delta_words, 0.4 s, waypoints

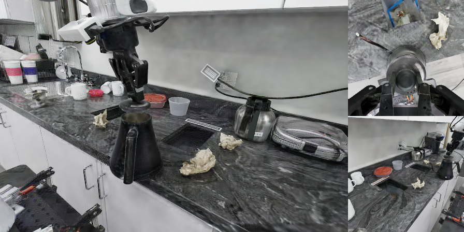R -92 117 432, 19 97 17, 68 0 -73, 37. Camera 335, 3 36 93, 100 -7 0

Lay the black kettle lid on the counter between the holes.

R right 34 down 1 away 156 tipaway 0 close 37
